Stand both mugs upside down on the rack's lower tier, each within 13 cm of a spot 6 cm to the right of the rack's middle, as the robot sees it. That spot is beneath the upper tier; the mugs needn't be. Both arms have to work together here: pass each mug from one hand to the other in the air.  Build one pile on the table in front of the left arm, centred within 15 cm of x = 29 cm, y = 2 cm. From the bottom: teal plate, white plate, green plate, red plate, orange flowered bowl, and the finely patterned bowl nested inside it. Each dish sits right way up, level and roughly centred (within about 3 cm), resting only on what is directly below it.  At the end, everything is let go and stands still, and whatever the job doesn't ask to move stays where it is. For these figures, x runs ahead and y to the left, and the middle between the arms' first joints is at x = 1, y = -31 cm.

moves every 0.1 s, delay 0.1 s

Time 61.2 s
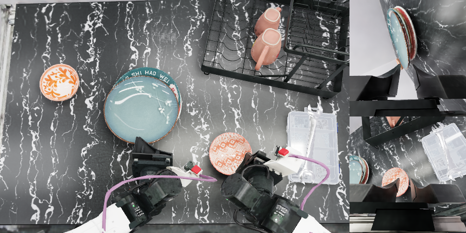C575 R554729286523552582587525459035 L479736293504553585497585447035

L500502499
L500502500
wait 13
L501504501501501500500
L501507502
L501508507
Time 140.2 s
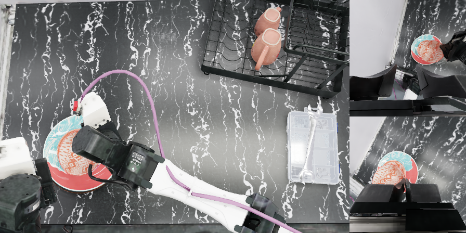C575 R450717298450567555582517554004 L423682268464563569593525526059

R479456514506499517497
R480454514506499517497
R480453513506499517497
R481454513506499517497
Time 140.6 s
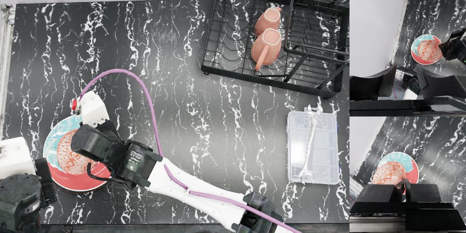C575 R449718298450567555582517554004 L423682268464563569593525526059

R481454513506499517497
R483457512506499516497
R485464510505499514497
R489475506504499510497
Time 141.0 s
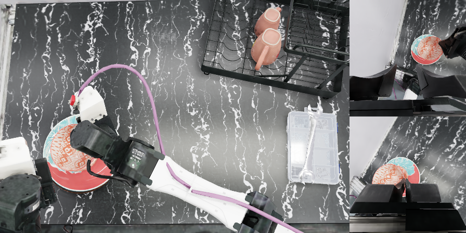C575 R446711301444560557580523555004 L423682268464563569593525526059

R494483501503499506497
R496487499502500504497
R499490498
R501492498
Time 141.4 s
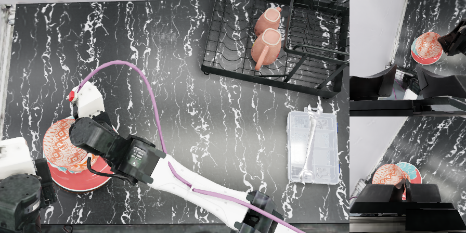C575 R444708302441556557579526556004 L423682268464563569593525526059

R501493497
R502494497
R502495498
R503495499
R503495499
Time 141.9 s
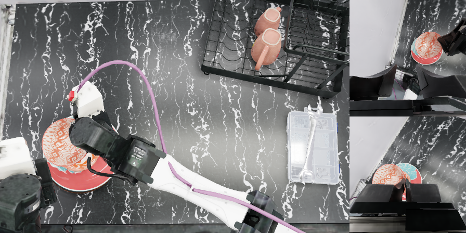C575 R444708302440556558579526556004 L423682268464563569593525526059

R502497499
R502500500
R502505500
R502507501
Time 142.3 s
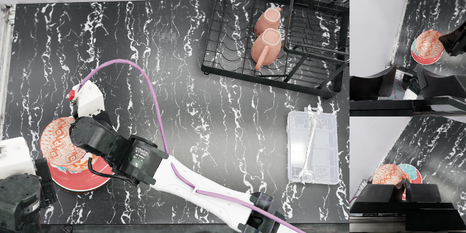C575 R444705302439554558578527556004 L423682268464563569593525526059

R502507501
R501507501
R501507500
R501507499
R500522498
R498536498
R497535498
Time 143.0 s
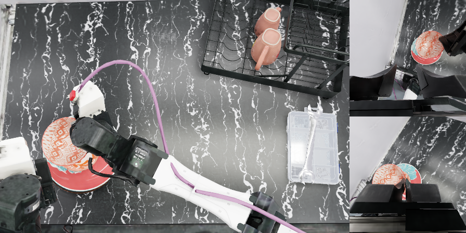C575 R445711302442557558580525555004 L423682268464563569593525526059

R493526499
R489515500503499506497
R488511501503499508497
R490511500503499506497
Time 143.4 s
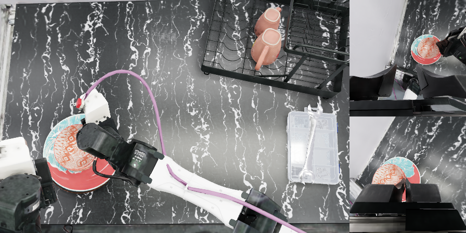C575 R446724302444560557580523555004 L423682268464563569593525526059

R490506500503499506497
R490504500503499506497
R493503500502499505497
R495501500501500503497
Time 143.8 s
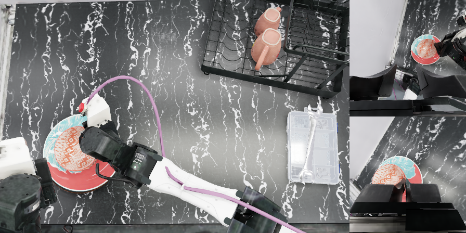C575 R445727302441557558579525556004 L423682268464563569593525526060

R497501500
R497501499
R497501499500500501531
R497501499500500501531
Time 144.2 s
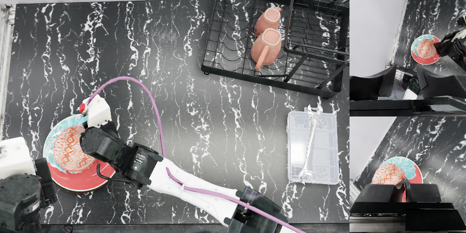C575 R444727302441556558579526556007 L423682268464563569593525526060

R497501499500500501527
R500504498
R501505498
R501506498
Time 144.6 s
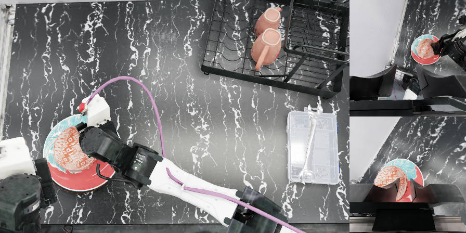C575 R443725302440554559578527556034 L423682268464563569593525526060

R502506498
R502506499
R502506499
R503495500
R504483500
R504472501
R502459502
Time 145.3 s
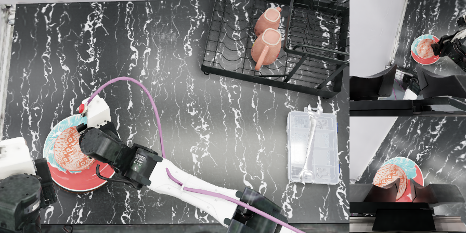C575 R444725301441557558579526555034 L423682268464563569593525526060

R502452504
R506454504
R518460512500503500526
R527464518500505499526
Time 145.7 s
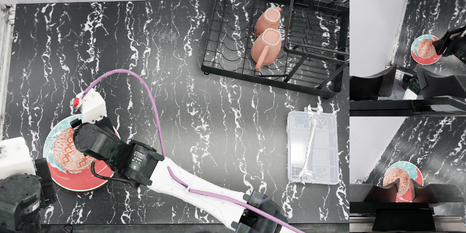C575 R443713302440555558579527556041 L423682268464563569593525526060

R537469526500507499519
R541469534500509500500
R540470535501509501500
R531478525501507501500
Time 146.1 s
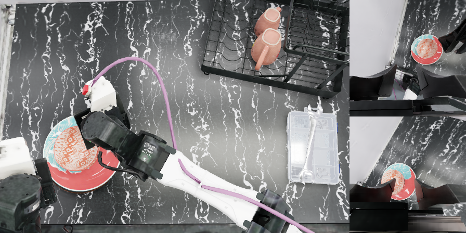C575 R453706309445555562583526550060 L423682268464563569593525526060

R525486518500505500500
R521493513499504499500
R520497512499504499500
R521497514499504498500
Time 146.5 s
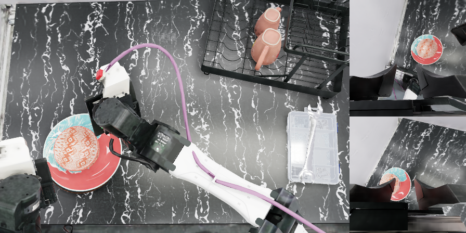C575 R458702313447554565584527547060 L423682268464563569593525526060

R521496513499504499500
R517493512500503500500
R516492510
R515492510500503500500
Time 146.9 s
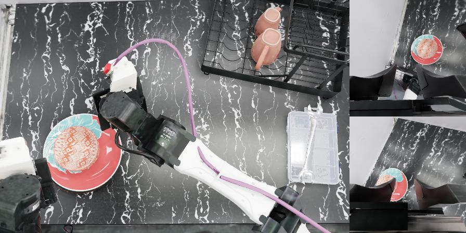C575 R462702316449555566586526544060 L423682268464563569593525526060

R514493510
R513495509
R512495507
R510495506
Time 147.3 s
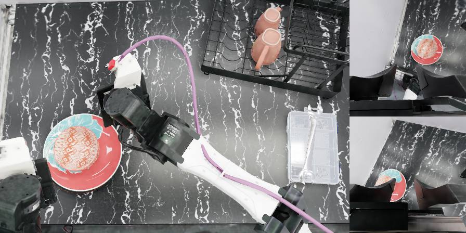C575 R464701318450555567586526543060 L423682268464563569593525526060

R508495504
R508496504
R507496504
R507496504
R507496503
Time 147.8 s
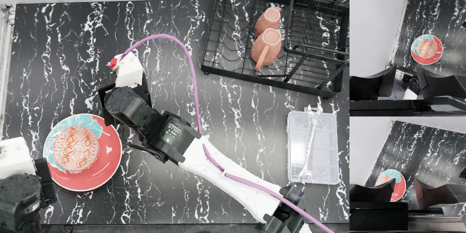C575 R465701318451555567587526542060 L423682268464563569593525526060

R504497502
R501497500
R499500498
R498503498
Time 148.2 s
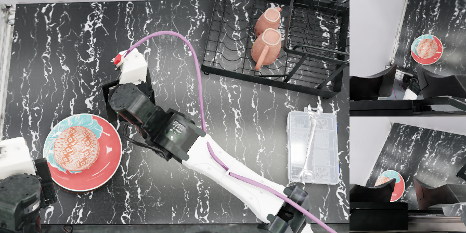C575 R467699319451554568587526541060 L423682268464563569593525526060

R498503498
R498503499
R498503499
R499503499
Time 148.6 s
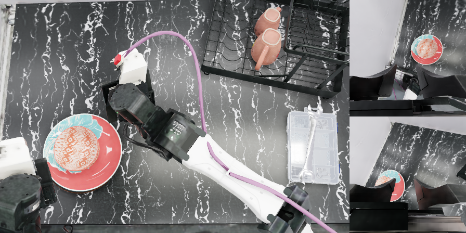C575 R466699319451555568587527542060 L423682268464563569593525526060

R499503499
R499503500
R499503500
R499502500
R499502500
R499502500
R499502500
R499502500
R499502500
hold
hold
R500502500
R500502501
hold
R500502500
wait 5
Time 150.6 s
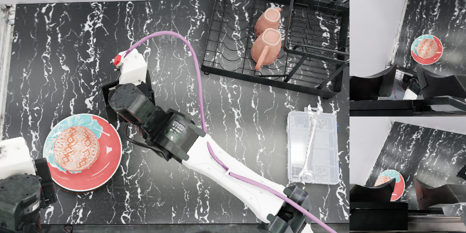C575 R466700319451555567587526542060 L423682268464563569593525526060

done
